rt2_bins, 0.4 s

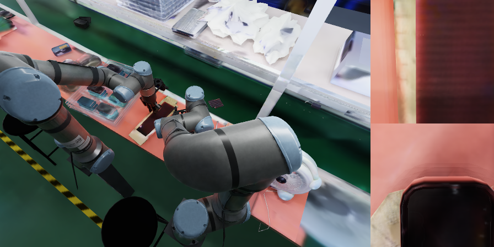R 378 -95 48, 0 0 -100, 78 62 0, 87. L 372 163 67, 0 0 -100, -7 -100 0, 27. Camera -85 -344 944, 46 29 -84, 53 -85 -1

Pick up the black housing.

0 128 129 123 128 128 128 0 128 128 128 128 128 128 174
